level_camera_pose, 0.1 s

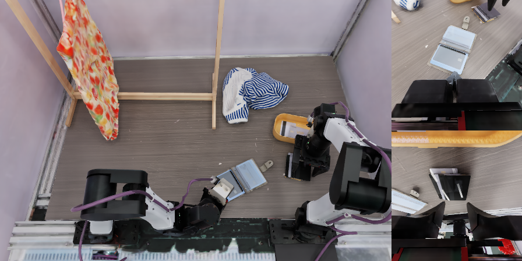R 340 918 367, -1 100 1, 96 1 -26, 59. L 67 940 282, 63 42 66, 74 -5 -67, 0. Camera 960, -2 87 50, 100 3 0
R585729342499600501596501474059 L517735321563542566574495433000

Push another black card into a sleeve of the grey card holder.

R586731342499600501597501474064 L515738320561547564573499432000
